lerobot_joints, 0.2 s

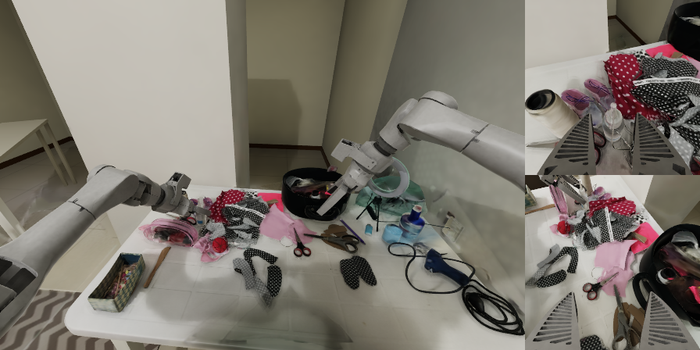R joints -6 -56 -54 -98 20 -63 67, 456 -184 191, 22 42 -88, 88 -47 0, 119. L joints 43 45 20 -91 -38 59 -16, 549 280 66, 62 -27 -73, -40 -92 0, 73. Base. Camera -119 28 616, 87 0 -50, 1 -100 1
{"right_j1.pos": -6.0, "right_j2.pos": -55.5, "right_j3.pos": -54.4, "right_j4.pos": -98.0, "right_j5.pos": 20.0, "right_j6.pos": -62.8, "right_j7.pos": 66.8, "right_grip.pos": 99, "left_j1.pos": 42.6, "left_j2.pos": 44.9, "left_j3.pos": 20.1, "left_j4.pos": -90.7, "left_j5.pos": -38.0, "left_j6.pos": 59.2, "left_j7.pos": -16.0, "left_grip.pos": 61, "forward.pos": 0.0, "left.pos": 0.0, "turn_left.pos": 0.0}

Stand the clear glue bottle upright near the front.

{"right_j1.pos": -6.0, "right_j2.pos": -55.5, "right_j3.pos": -54.4, "right_j4.pos": -98.0, "right_j5.pos": 20.0, "right_j6.pos": -62.8, "right_j7.pos": 66.8, "right_grip.pos": 99, "left_j1.pos": 42.6, "left_j2.pos": 44.9, "left_j3.pos": 20.1, "left_j4.pos": -90.7, "left_j5.pos": -38.1, "left_j6.pos": 59.2, "left_j7.pos": -15.9, "left_grip.pos": 59, "forward.pos": -0.1, "left.pos": -0.1, "turn_left.pos": 0.0}
